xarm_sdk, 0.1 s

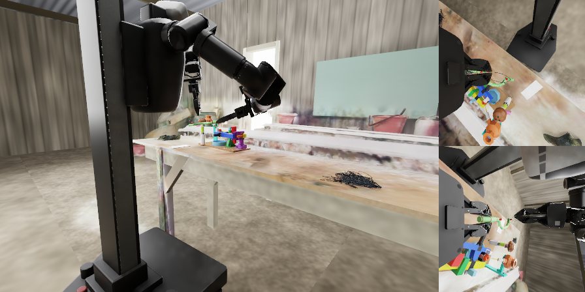R 373 -60 169, -31 87 -38, 94 34 3, 16. L 318 43 213, 7 -10 -99, 83 55 0, 1. Camera -577 -840 258, 76 62 -18, 63 -77 0
right.set_servo_cartesian([372.5, -59.6, 169.5, 175.9, -67.4, 113.9])
right.set_gripper_position(146)
left.set_servo_cartesian([318.4, 42.6, 212.9, -179.9, 7.0, 123.7])
left.set_gripper_position(11)

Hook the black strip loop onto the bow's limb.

right.set_servo_cartesian([372.7, -59.7, 169.6, 175.6, -67.4, 114.1])
right.set_gripper_position(0)
left.set_servo_cartesian([320.7, 41.1, 213.9, -180.0, 7.3, 124.0])
left.set_gripper_position(0)
